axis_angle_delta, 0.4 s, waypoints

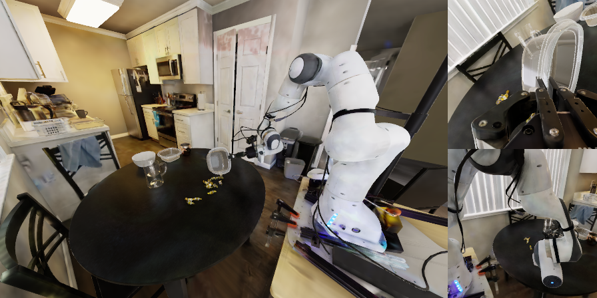R 549 -91 159, 70 69 -18, 54 -68 -51, 9. Camera 137 582 573, 51 -75 -41, -82 -57 1

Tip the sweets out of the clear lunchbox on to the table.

position: -0.1 -0.2 0.0; rotation: 0.40 -0.91 0.08 0.4; gripper: 0.0
